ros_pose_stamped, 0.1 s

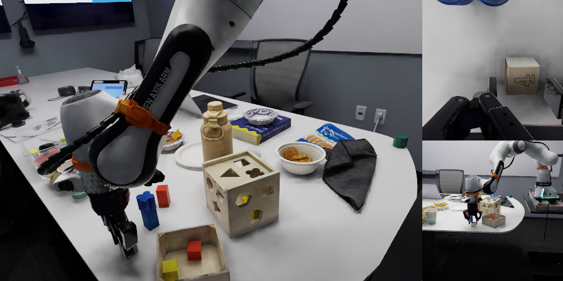R 563 416 31, 0 0 -100, -100 0 0, 50. Camera 78 555 481, 68 -60 -42, -69 -72 -8
pose: {position: {x: 0.5630, y: 0.4159, z: 0.0305}, orientation: {x: 0.706, y: -0.709, z: -0.001, w: 0.001}}
gripper: {position: 0.0503}

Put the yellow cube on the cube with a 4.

pose: {position: {x: 0.5582, y: 0.4124, z: 0.0395}, orientation: {x: 0.706, y: -0.709, z: 0.003, w: 0.000}}
gripper: {position: 0.0495}
